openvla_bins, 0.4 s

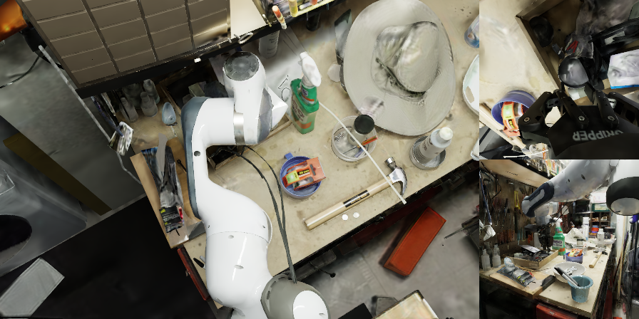R 42 -93 1294, 11 26 96, -13 -95 27, 46. Camera 1273, 0 -30 -95

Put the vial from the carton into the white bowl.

133 128 128 133 145 183 133
